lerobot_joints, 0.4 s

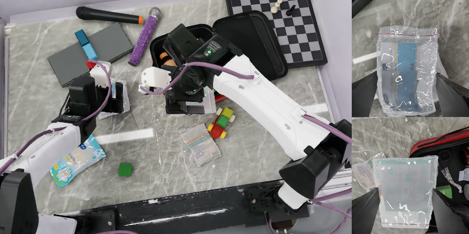R joints 33 114 105 -70 -21 -51, 319 -52 156, -6 40 -92, 100 -3 -8, 77. L joints -16 105 50 9 1 2, 406 191 26, 65 -20 -73, -30 -95 0, 84. Camera 146 -5 767, 20 -2 -98, -14 -99 -1
{"right_j1.pos": 33.3, "right_j2.pos": 114.4, "right_j3.pos": 105.3, "right_j4.pos": -70.0, "right_j5.pos": -21.3, "right_j6.pos": -50.9, "right_grip.pos": 91, "left_j1.pos": -16.3, "left_j2.pos": 105.4, "left_j3.pos": 50.3, "left_j4.pos": 8.6, "left_j5.pos": 0.8, "left_j6.pos": 1.6, "left_grip.pos": 99}

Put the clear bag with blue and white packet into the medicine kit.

{"right_j1.pos": 26.2, "right_j2.pos": 131.0, "right_j3.pos": 129.6, "right_j4.pos": -85.9, "right_j5.pos": -26.3, "right_j6.pos": -71.7, "right_grip.pos": 85, "left_j1.pos": -16.2, "left_j2.pos": 105.8, "left_j3.pos": 50.2, "left_j4.pos": 9.3, "left_j5.pos": 1.3, "left_j6.pos": 2.1, "left_grip.pos": 82}
